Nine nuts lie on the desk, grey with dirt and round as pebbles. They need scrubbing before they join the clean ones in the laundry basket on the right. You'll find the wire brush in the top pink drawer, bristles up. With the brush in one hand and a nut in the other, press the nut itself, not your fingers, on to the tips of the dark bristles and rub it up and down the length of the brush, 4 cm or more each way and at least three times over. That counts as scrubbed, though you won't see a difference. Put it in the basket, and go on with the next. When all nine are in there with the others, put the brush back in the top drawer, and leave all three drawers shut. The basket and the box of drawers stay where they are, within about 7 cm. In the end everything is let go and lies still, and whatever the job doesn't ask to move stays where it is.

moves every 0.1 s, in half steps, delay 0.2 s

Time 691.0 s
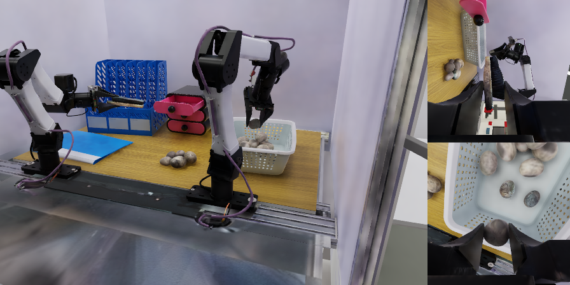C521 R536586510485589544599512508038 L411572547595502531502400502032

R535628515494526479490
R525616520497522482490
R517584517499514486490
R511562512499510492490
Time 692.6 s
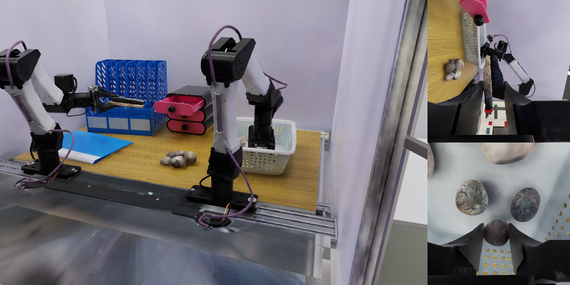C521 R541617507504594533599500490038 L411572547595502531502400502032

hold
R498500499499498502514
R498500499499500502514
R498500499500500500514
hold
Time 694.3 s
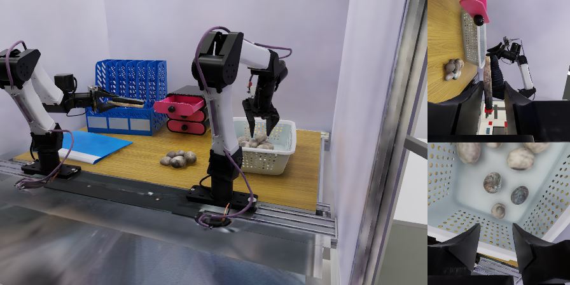C521 R538589508492591541598499520051 L411572547595502531502400502032

R332492528526454504500
R336502532524462505500
R344504539527470505500
R348506543524482505500
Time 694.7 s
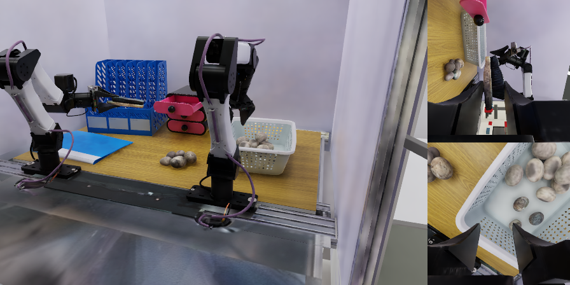C521 R514585511479586546587495549051 L411573547595502531502400502032

R350510544522490506500
R364514540517498505500
R378520537512504505500
R410522527506506502500
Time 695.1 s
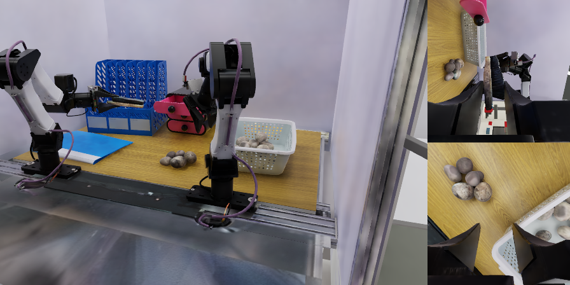C521 R487588513468582546575492566051 L411573547595502531502400502032

R435520520502504501500
R466506518504506501500
R484498518506506502500
R497492519507506504500
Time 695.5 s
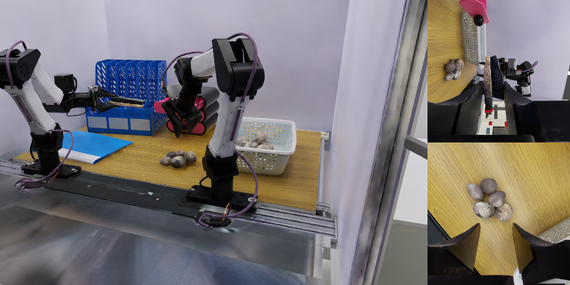C521 R472593513466583544572493569051 L411572547595502531502400502032

R497492516507504504500
R497492516506502502500
R497492513506502502500
R498494511
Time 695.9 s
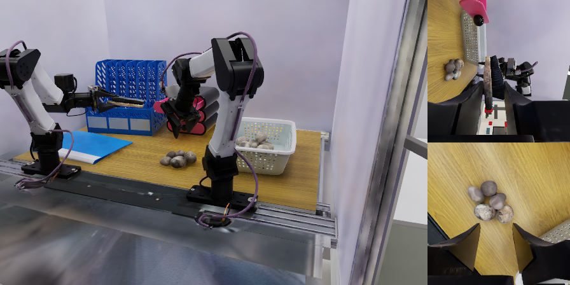C521 R471593514467583545573492568051 L411572547595502531502400502032

R499494510
R499496507
hold
hold
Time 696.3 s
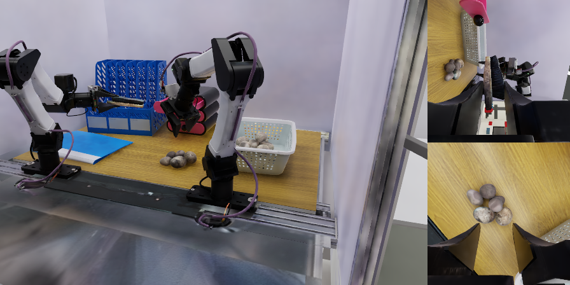C521 R471593515466581547573492567051 L411572547595502531502400502032

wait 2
R491530513488504495496
R483558528479506490500
R480586533469508486500
R480588533469508486500
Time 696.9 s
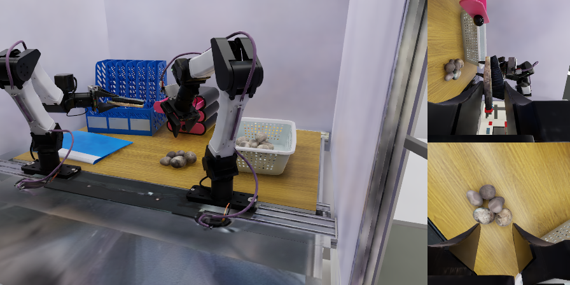C521 R470595516468583545574492567049 L411572547595502531502400502032

R482566527477506490500
R483550522483504493500
R486530517488502495500
R489520512491502498500
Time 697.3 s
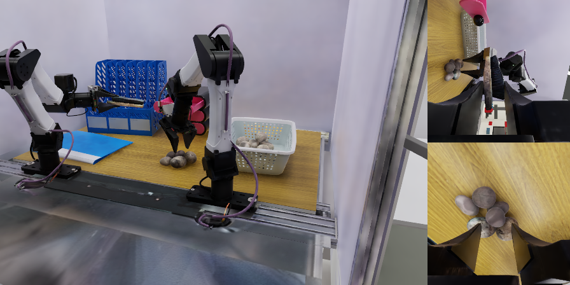C521 R469610519477592530576498565048 L411572547595502531502400502032

R492508509494500498500
R492504506
R493498505
R495494503
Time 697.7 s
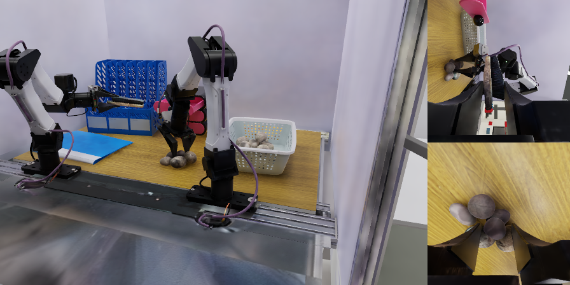C521 R468616520480595524577500564048 L411572547595502531502400502032

R495492503
R495492503
R495494503
R495494503
R496494502
R497496500
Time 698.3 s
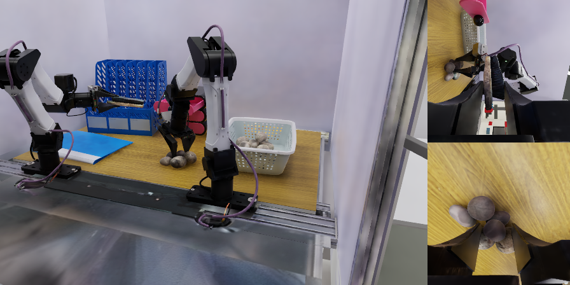C521 R468617521480595524577500564048 L411572547595502531502400502032

R501498496
R502500494
R504502493
R502502494
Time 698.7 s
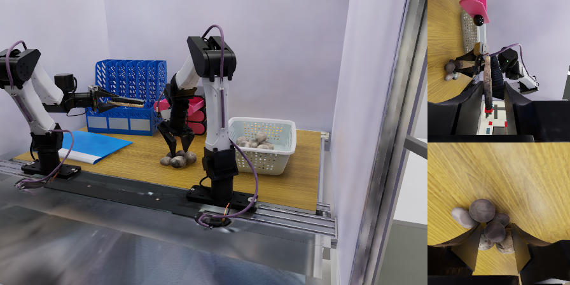C521 R467616522479595525577500564048 L411572547595502531502400502032

R501502496
hold
hold
hold
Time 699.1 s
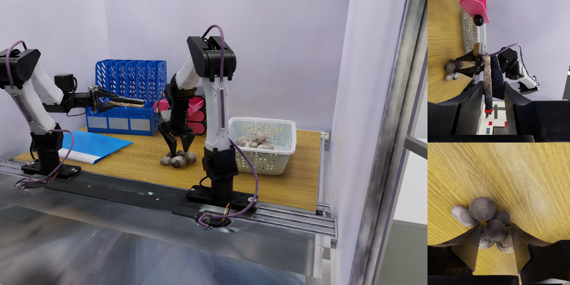C521 R467616521480595524577500564048 L411572547595502531502400502032

R500482500506500502500
R499462502513500506500
R502430494524500513500
R508398488537502519500
R515386473541502523500
R520392465540502521500
R519424469529500515500
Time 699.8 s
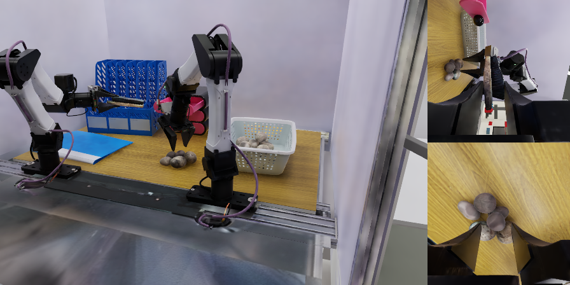C521 R467606520474591534577498564048 L411572547595502531502400502032

R517454472521500510500
R511488481507500504500
R510506485
R507510492
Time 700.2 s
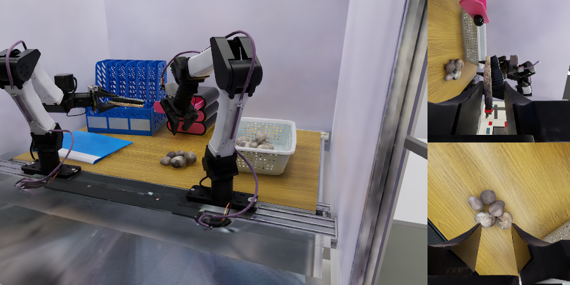C521 R469592517466580549577494563048 L411572547595502531502400502032

R505510494
R505508494
R505508494
R504506495
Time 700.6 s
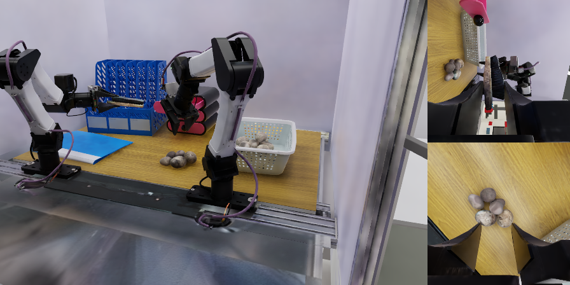C521 R470592516466580549577494563048 L411572547595502531502400502032

hold
R500494503
R499492504
R498496506
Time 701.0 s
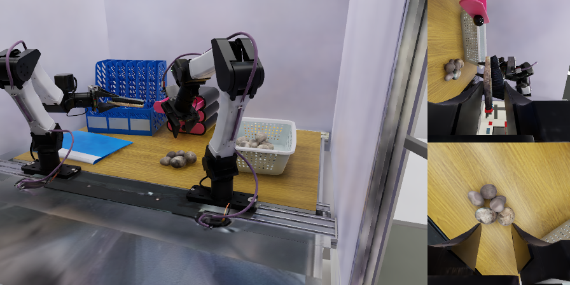C521 R470593515467581548577494563048 L411572547595502531502400502032

R496498505
R496498505
hold
hold
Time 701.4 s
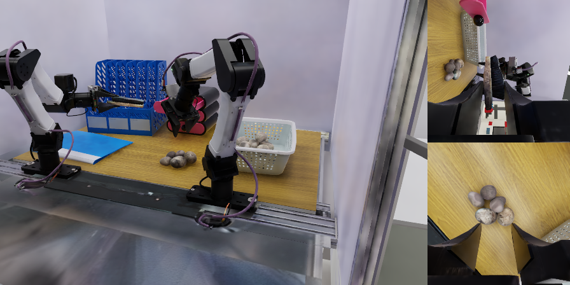C521 R470593515467581549577494563048 L411572547595502531502400502032

hold
R492530515490500494500
R486560525481500489500
R484590531468500482500
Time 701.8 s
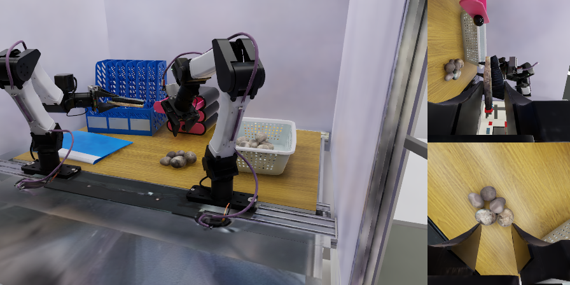C521 R470593515466580549577494563048 L411572547595502531502400502032

R482594532466500481500
R484568531473500485500
R485552527479500490500
R490532521485500492500
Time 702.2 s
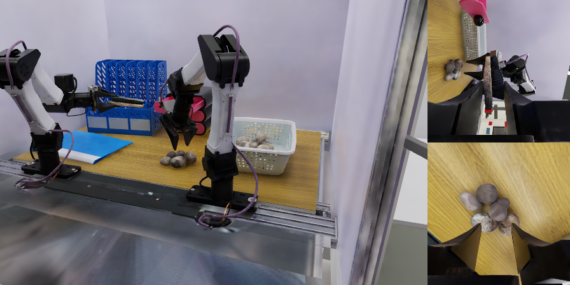C521 R469608518475591533577498564048 L411572547595502531502400502032

R492524515490500494500
R495514512493500496500
R495508509494500498500
R495502509
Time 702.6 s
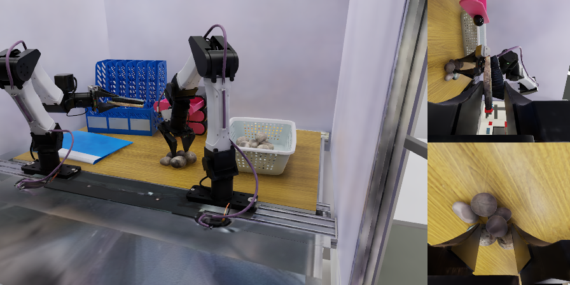C521 R468615520479594526577500564048 L411572547595502531502400502032

R495498509
R496496507
R496494507
R496496507
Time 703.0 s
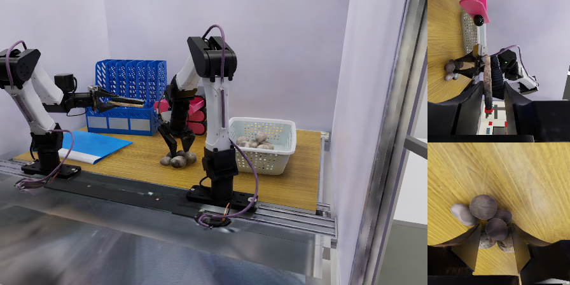C521 R468617520480595524577500564048 L411572547595502531502400502032

R496496507
R499496504
hold
R504502493
R504502493
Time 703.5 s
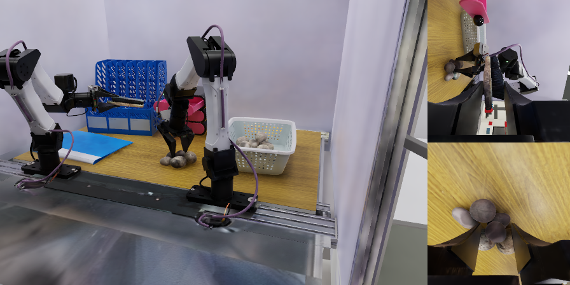C521 R467616522479595525577500564048 L411572547595502531502400502032

R502502494
R503502497
hold
hold
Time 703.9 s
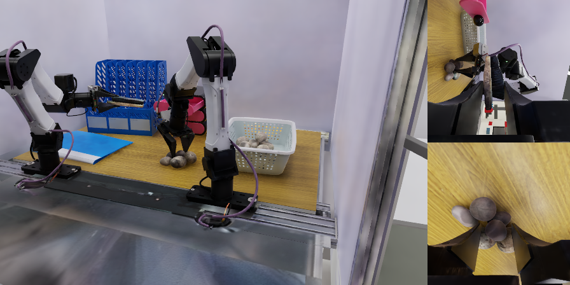C521 R467616521480595523577500564048 L411572547595502531502400502032

hold
R500500500501500498460
R500500500501500498460
R500500500501500498464
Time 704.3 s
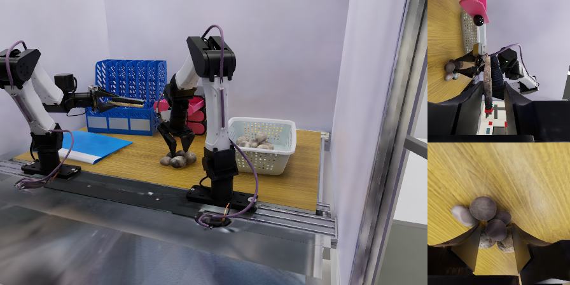C521 R467616521480595523577500564042 L411572547595502531502400502032

R502500501501500498468
R502500501501500498468
R502500501500500500468
R490462496507486519490
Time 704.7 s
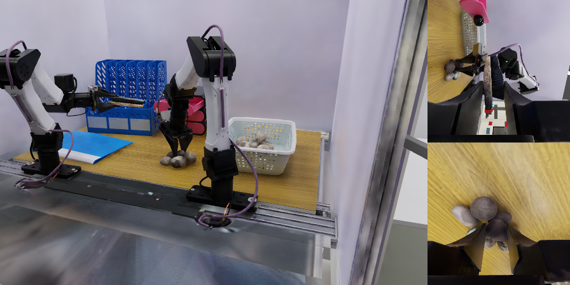C521 R467616521480595523577501564032 L411572547595502531502400502032

R477424490514470542490
R464366495528458565490
R457320500541454584490
R442306518546452590490
R426312530549450590490
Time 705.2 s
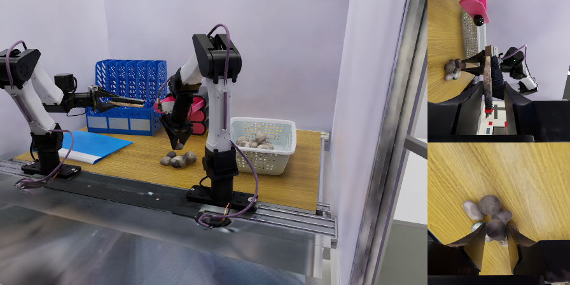C521 R465605522463588528570507572032 L411572547595502531502400502032

R406320550550448589490
R395310565554448590490
R394300572560448590490
R400298572560450587490
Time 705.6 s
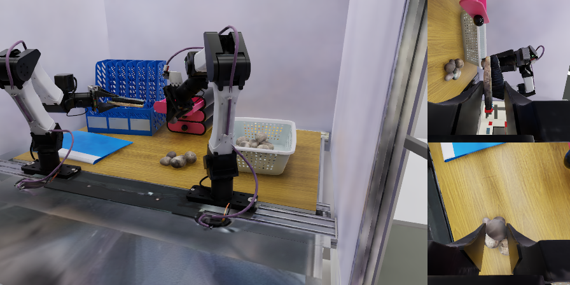C521 R458581528428560535552514584032 L411572547595502531502400502032

R399330563553458579490
R397356554549464569490
R389412533537472551490
R382456516528480535490
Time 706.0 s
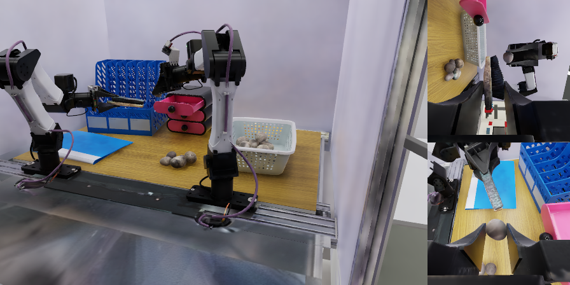C521 R445560541407520531533509594032 L411572547595502531502400502032

R387480499519484524490
R401490498515490519490
R431490503512494513490
R451490505509496511490
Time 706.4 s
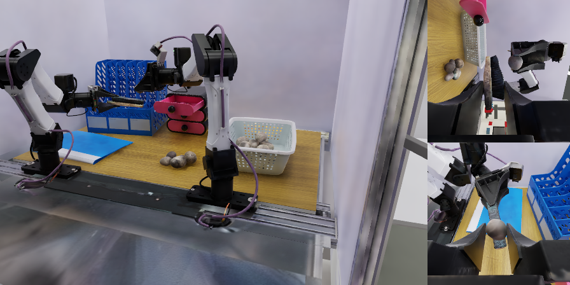C521 R427559543402504521521506598032 L411572547595502531502400502032

R475482505509498508490
R486476504509500508490
R493474502508500507490
R495474503508500507490
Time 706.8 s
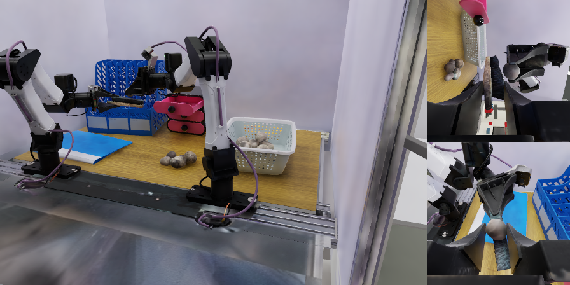C521 R420561544402502518518505598032 L411572547595502531502400502032

R494476500508500507490
R494478500506500505490
R494482500506500505490
R497486500
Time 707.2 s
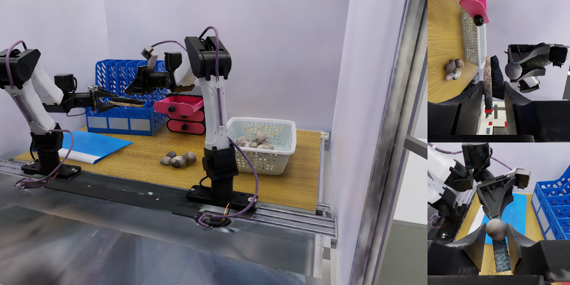C521 R419560544402501518518504598032 L411572547595502531502400502032

R499492502
hold
hold
hold
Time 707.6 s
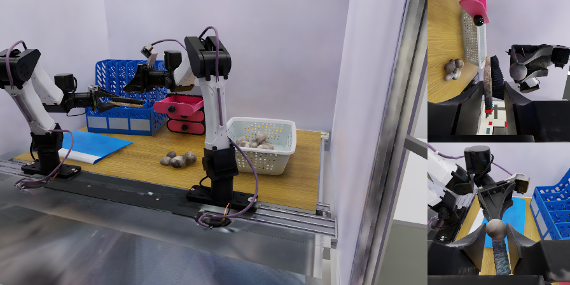C521 R419558544402498518518502598032 L411572547595502531502400502032

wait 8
R493522505494498498490
R486540509491498495490
R475552507490496494490
R469556502490494494490
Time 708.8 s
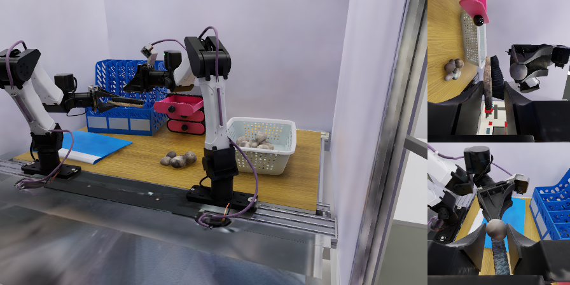C521 R418559545402498518518502598032 L411572547595502531502400502032

R473542495491494495490
R475546489488494495490 L504498495
R511550481485500492490 L504496495
R544554474481506491490 L504496495
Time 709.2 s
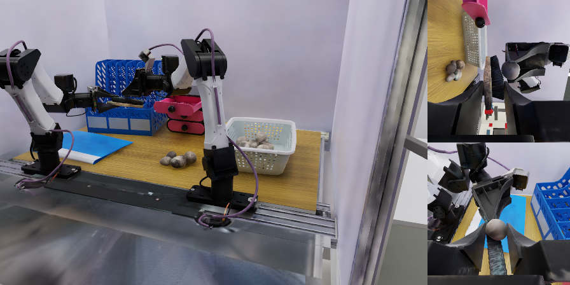C521 R416563547402499518518504598032 L410573548595503532502400502032

R569560473478510489490 L502496494
R592564471474514488490 L500496497
R600566483472518486490 L497494503
R596566488474518488490 L497494503
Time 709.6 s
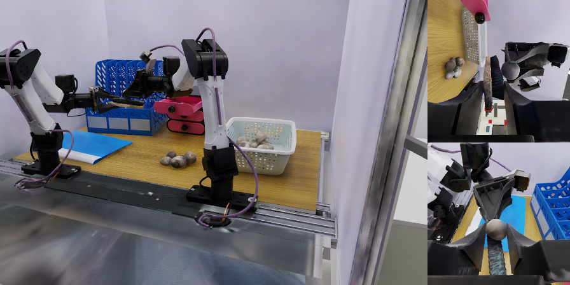C521 R418563545402499519519503598032 L411573546596503529502400503032

R537552488479504490490 L497496503
R484540488484492491490 L497496503
R457534489487486494490 L499496502
R447532491487486494490
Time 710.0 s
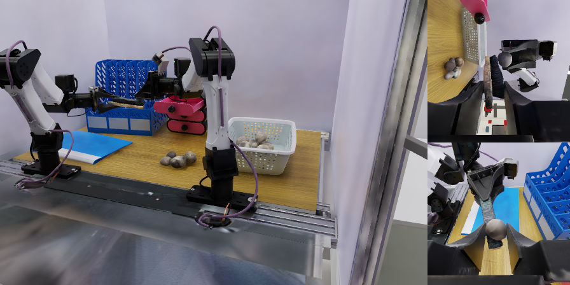C521 R429565545404500527527506596032 L411573546596503529502400503032

R442534481490484494490 L504500495
R440534477490482494490 L505500494
R442534478490482494490 L504500495
R443536480490482494490 L504500495
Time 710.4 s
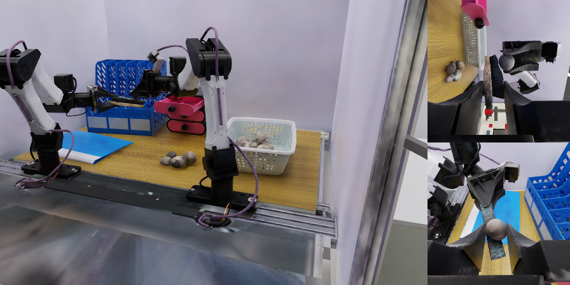C521 R423564547403500524524505597032 L410572548595502532502400501032

R448536478490484494490 L502500494
R448536478490484494490 L501500496
R500548473484494491490
R550560470478504489490
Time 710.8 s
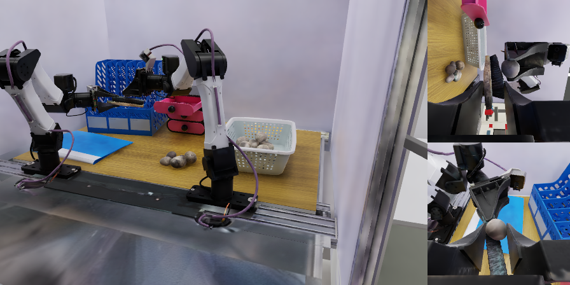C521 R415562548402498519519503598032 L410572548595502532502400501032

R584566470476512487490
R603570470472516486490
R605572486471518485490 L494500510
R596570488472516486490 L495498512
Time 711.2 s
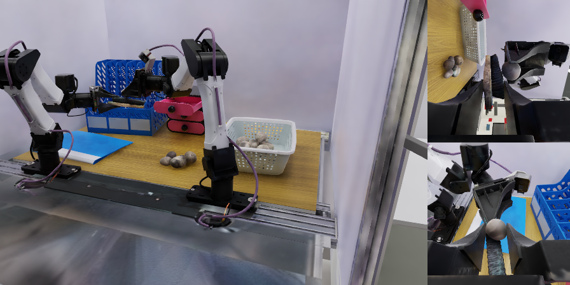C521 R418563544402498520520503598032 L412573545596503528502400502032

R537554488478502489490 L496498510
R485542487484492491490 L496498507
R455536487488486492490 L498500506
R447534491488484492490 L499500504
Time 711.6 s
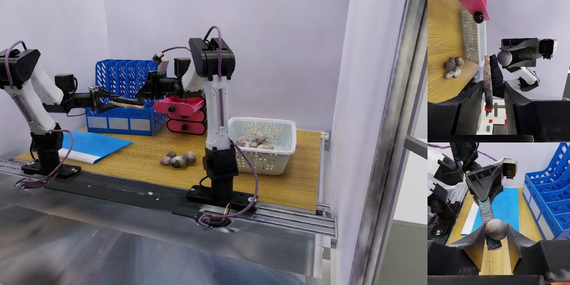C521 R429565545404500528528506596032 L411573546596502529502400502032

R442534481490482494490 L504500498
R442534476490482494490 L507502495
R443534474490482494490 L504502495
R442536476490482494490 L504502495
